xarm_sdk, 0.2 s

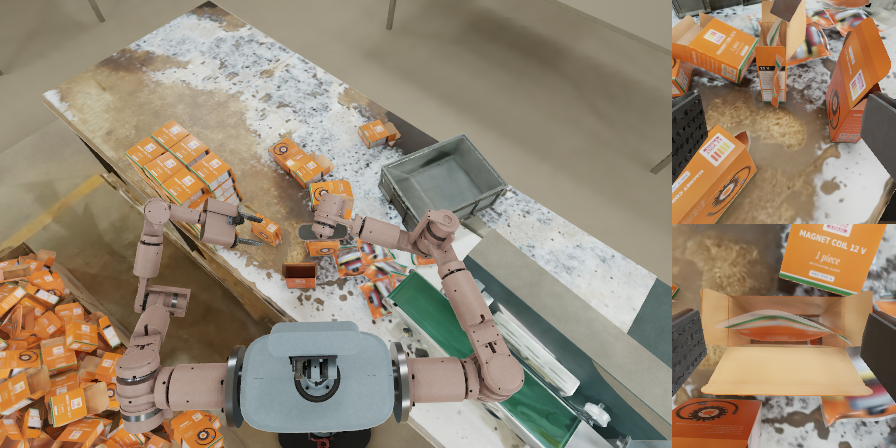R 512 -10 183, 43 1 -90, 3 -100 0, 81. L 506 206 216, 3 -83 -55, -100 -4 0, 81. Camera -104 -18 1376, 48 -3 -88, -3 -100 2
right.set_servo_cartesian([512.2, -10.5, 183.5, 179.8, -25.6, 1.5])
right.set_gripper_position(839)
left.set_servo_cartesian([506.1, 205.9, 215.6, 179.5, -56.4, -87.5])
left.set_gripper_position(844)

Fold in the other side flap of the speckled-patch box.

right.set_servo_cartesian([509.9, -6.8, 183.2, 180.4, -25.5, 1.3])
right.set_gripper_position(850)
left.set_servo_cartesian([506.3, 208.2, 219.6, 180.0, -56.6, -88.1])
left.set_gripper_position(849)
